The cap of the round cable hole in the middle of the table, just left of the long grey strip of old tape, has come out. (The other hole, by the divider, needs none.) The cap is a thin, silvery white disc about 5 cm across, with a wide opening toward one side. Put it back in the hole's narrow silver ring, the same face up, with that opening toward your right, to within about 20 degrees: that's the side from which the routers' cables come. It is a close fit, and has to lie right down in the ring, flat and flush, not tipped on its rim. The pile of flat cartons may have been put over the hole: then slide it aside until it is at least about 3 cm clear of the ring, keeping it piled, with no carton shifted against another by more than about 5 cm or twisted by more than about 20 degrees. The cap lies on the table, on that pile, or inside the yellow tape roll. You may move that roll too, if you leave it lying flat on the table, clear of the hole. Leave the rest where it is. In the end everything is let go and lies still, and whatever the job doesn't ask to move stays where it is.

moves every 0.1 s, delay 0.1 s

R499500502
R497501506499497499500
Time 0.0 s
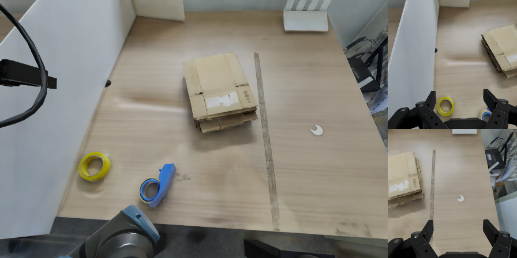C564 R601571297506590543600498491088 L418566309503587548600502491088

R494502513498493498500
R490503521497489497500
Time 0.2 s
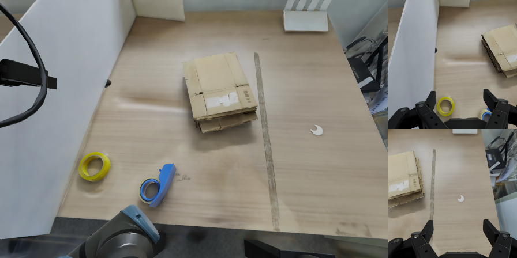C564 R601571298506590542600497493088 L418566309503587548600502491088

R487505528496486497500
R485507534495483497500
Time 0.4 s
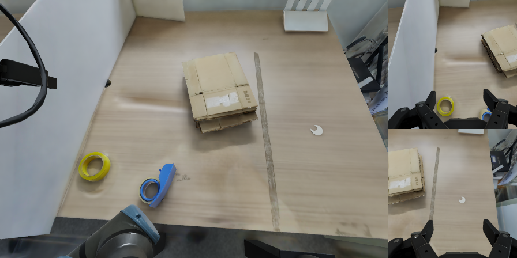C564 R599572302505591541600495500088 L418566309503587548600502491088

R482510539495480496500
R480514544495478496500
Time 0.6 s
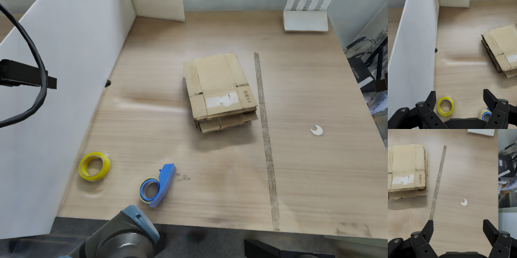C564 R596574308502593538599493512088 L418566309503587548600502491088

R478519549494476496500
R477524553494474497500
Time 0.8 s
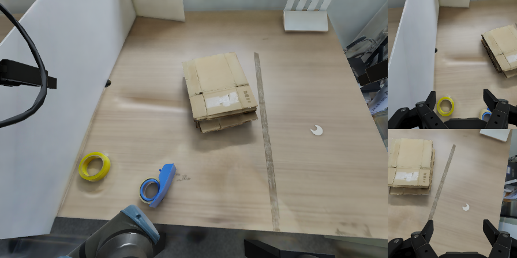C564 R592576316499594535596491526088 L418566309503587548600502491088

R476529556494472497500
R475535557494471497500
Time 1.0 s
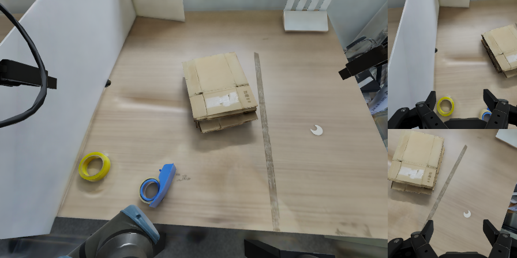C564 R588581326496595530590491542088 L418566309503587548600502491088

R475541558494470498500
R475547558495470499500
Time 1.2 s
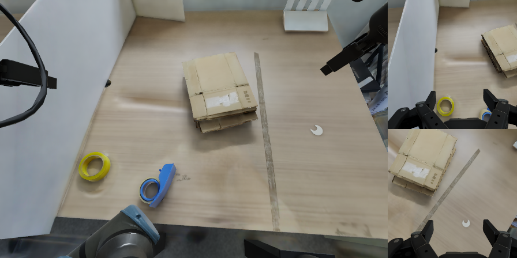C564 R584586334493596527583491555088 L418566309503587548600502491088

R476552557496469500500
R476556554496470500500
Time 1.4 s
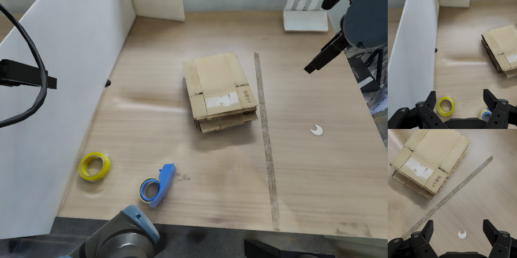C564 R578597347488597520567493574088 L418566309503587548600502491088

R478560551496470501500
R478564548497471502500
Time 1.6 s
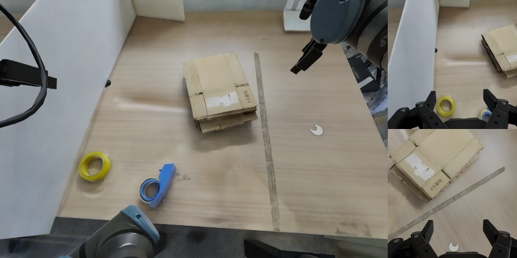C564 R574607357484598515552495585088 L418566309503587548600502491088

R480566544498471503500
R482566538498473504500
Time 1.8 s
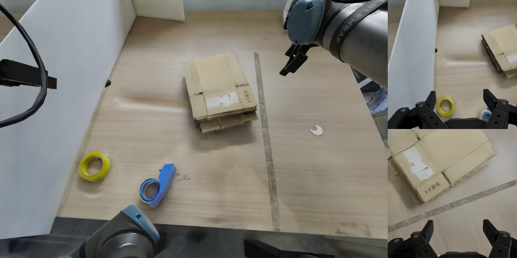C564 R571616364482598511539497592088 L418566309503587548600502491088

R484565534498475504500
R486563529499477504500
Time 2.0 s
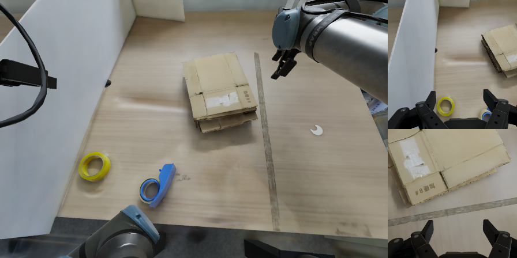C564 R567628371478597506522499597088 L418566309503587548600502491088

R487559524500479504500
R490554519500482504500
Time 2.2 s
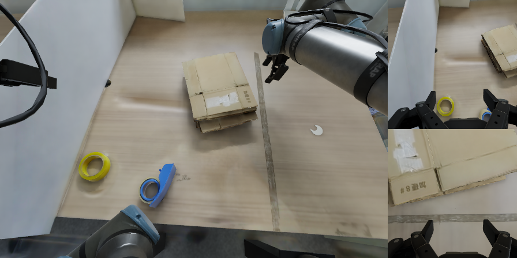C564 R564643378474597500504501600088 L418566309503587548600502491088

R491547515500485503500
R494538511500488503500
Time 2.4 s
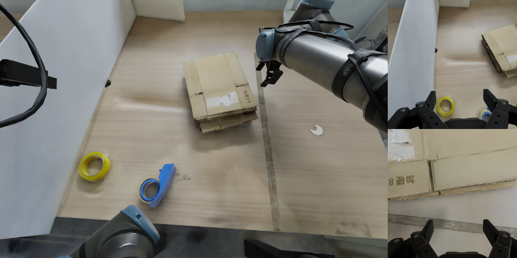C564 R562653381472596497493501600088 L418566309503587548600502491088

R495528508500491502500
R497517505500494502500
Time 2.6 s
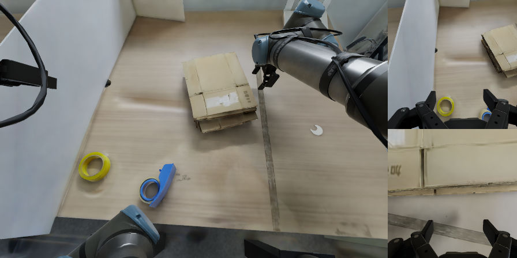C564 R561659383470595495486501599088 L418566309503587548600502491088

R499508503
R500502501
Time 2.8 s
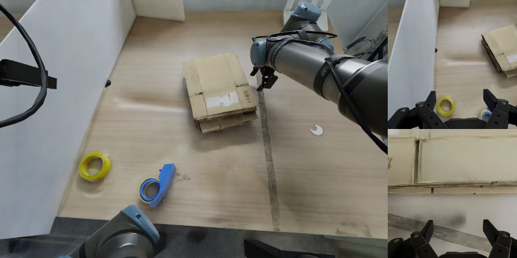C564 R560662384470595494482501598088 L418566309503587548600502491088

hold
hold
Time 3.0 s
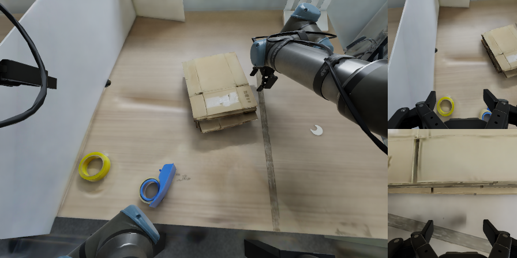C564 R560662384469595494482500598088 L418566309503587548600502491088

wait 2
R498501499501500498464
R496503498501500495464
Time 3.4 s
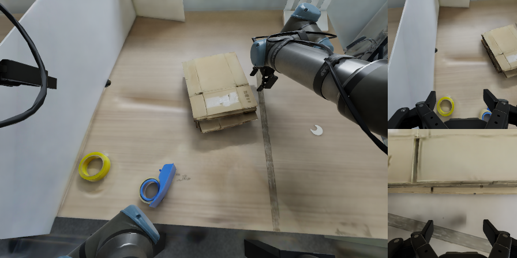C564 R561662384470595494482500598087 L418566309503587548600502491088

R493505496501499492466
R492505495502499491482
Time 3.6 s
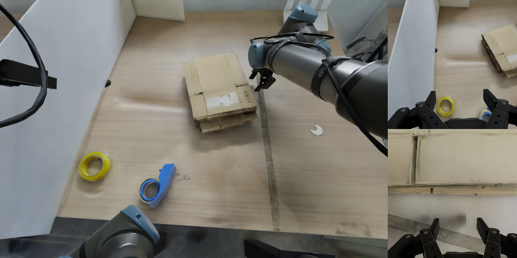C564 R560663384473596495481500598062 L418566309503587548600502491088

R491505494502499490500
R491505494502500490500
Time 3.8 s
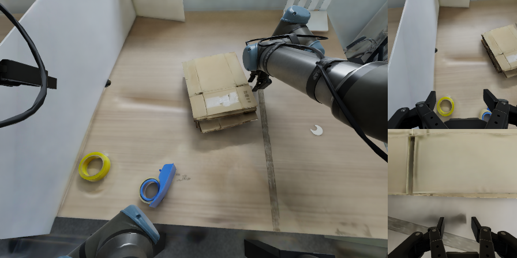C564 R558665383479598495480500598052 L418566309503587548600502491088

R489504495502500491500
R489503495502500493500
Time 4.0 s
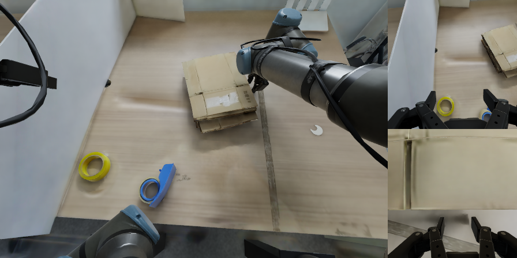C564 R557666382485599496480500598052 L418566309503587548600502491088

R487501496501500496500
R487499497
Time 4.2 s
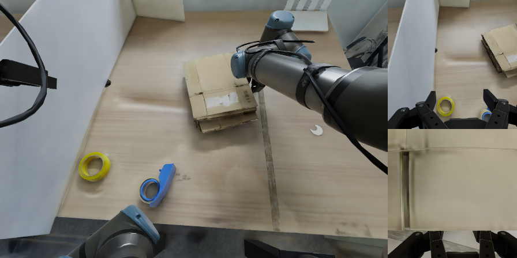C564 R555667381489599498479500598052 L418566309503587548600502491088

R487499497
R487498497
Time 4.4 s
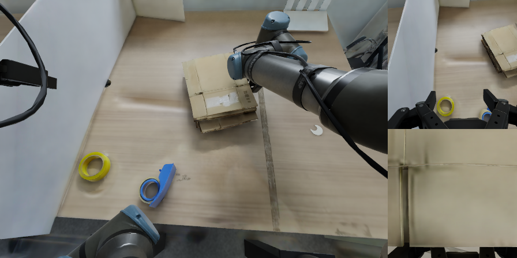C564 R553667380490599498479500598052 L418566309503587548600502491088

R487498497
R486498497
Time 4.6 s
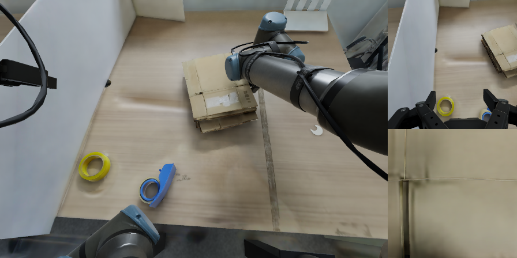C564 R550667380490599497479500598052 L418566309503587548600502491088

R485499497
R484498497
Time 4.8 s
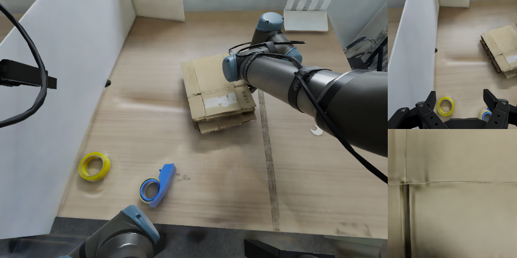C564 R548667379490599498479500598052 L418566309503587548600502491088

R483498498
R487498499
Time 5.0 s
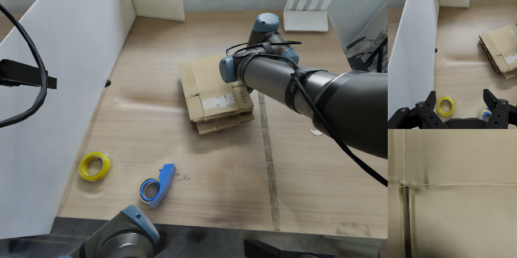C564 R545667379490599498479500598052 L418566309503587548600502491088

R487498499
R486499498
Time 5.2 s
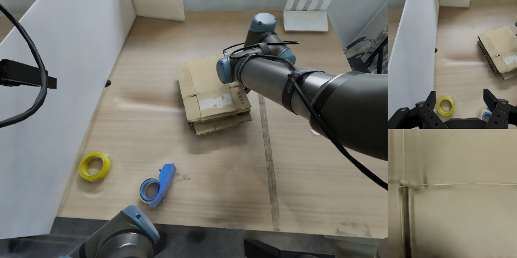C564 R542667379490599498479500598052 L418566309503587548600502491088

R483500498
R488500499
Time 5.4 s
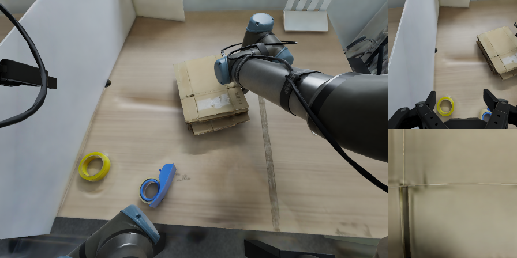C564 R541667378490599498479500598052 L418566309503587548600502491088

R488500499
R486500498
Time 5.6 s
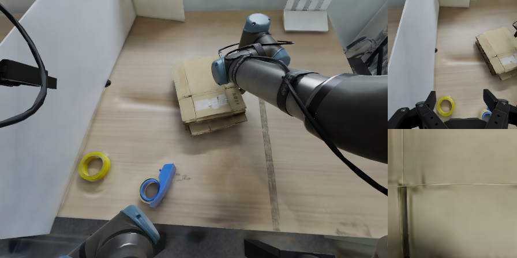C564 R538667378490599498479500598052 L418566309503587548600502491088

R482500498
R487500499
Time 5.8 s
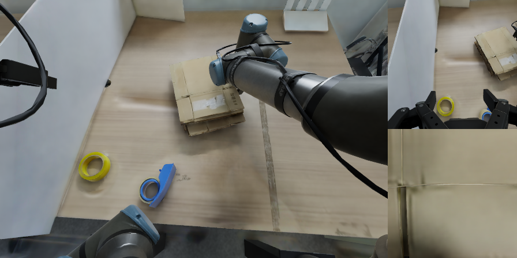C564 R536667378490599498479500598052 L418566309503587548600502491088

R488500499
R487500498
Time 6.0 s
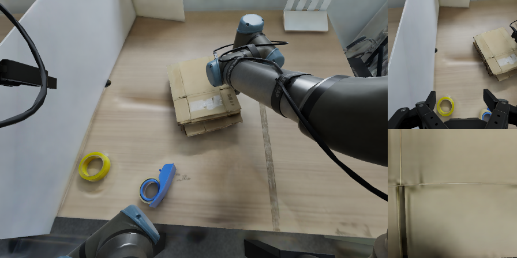C564 R533666378490599498479500598052 L418566309503587548600502491088

R483500497
R487500498
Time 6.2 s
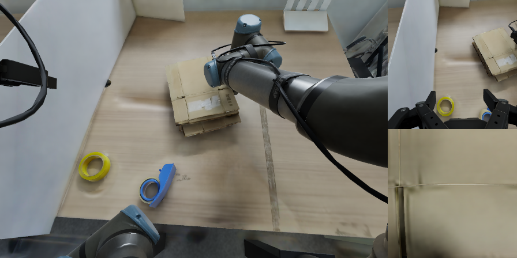C564 R530666378490599498479500598052 L418566309503587548600502491088

R487500498
R487500498
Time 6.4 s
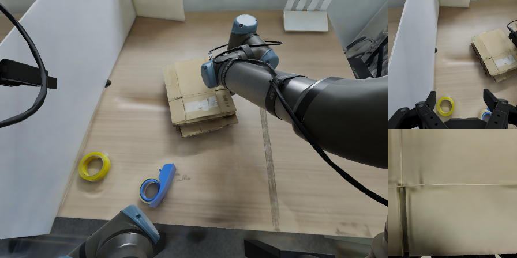C564 R528666377490599498479500598052 L418566309503587548600502491088

R483500498
R488500499
